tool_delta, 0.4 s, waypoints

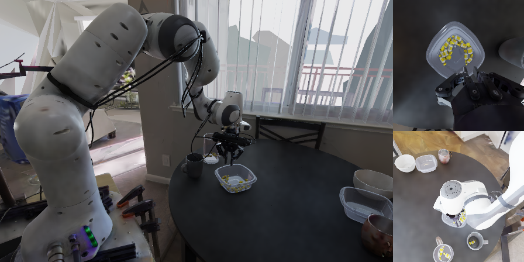R 160 517 853, 0 100 0, -90 0 43, 25. Camera 611, 0 38 92, 100 -1 0

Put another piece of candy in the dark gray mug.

R526488553470500500499
